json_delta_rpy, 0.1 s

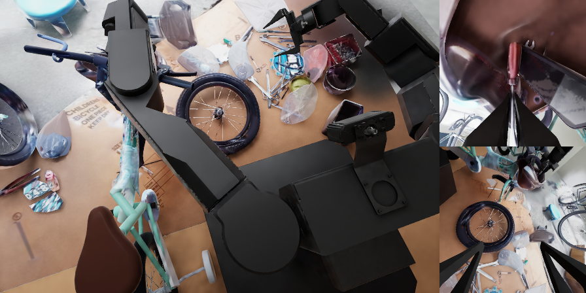R 525 -93 473, 15 82 -55, 83 20 52, 95. L 637 406 446, 15 25 -96, -91 41 -3, 8. Camera 36 256 1075, 29 -10 -95, -31 -95 0

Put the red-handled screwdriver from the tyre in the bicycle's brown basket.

{"left": {"position": {"x": 0.1, "y": 0.3, "z": -0.3}, "rotation": {"roll": 0.3, "pitch": -0.1, "yaw": -0.1}, "grip": 0.22}}
